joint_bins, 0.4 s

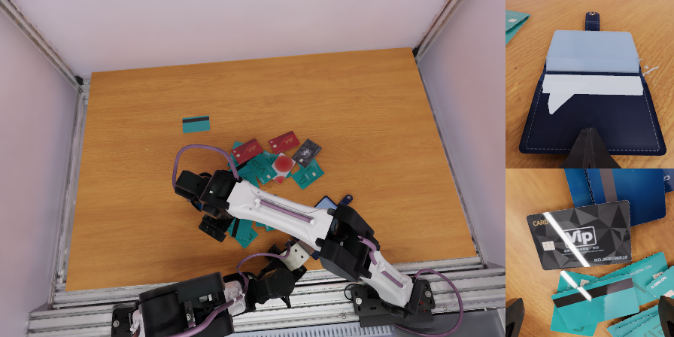R joints 60 134 118 -71 2 5, 241 99 62, 5 4 -100, 81 -58 2, 92. L joints -79 115 31 55 -25 -14, 148 -92 16, 56 -70 -44, -77 -63 1, 0. Camera 68 32 864, 34 -1 -94, -9 -100 -2

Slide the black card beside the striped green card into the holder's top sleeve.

131 139 148 117 135 121 255 128 128 128 128 128 128 0
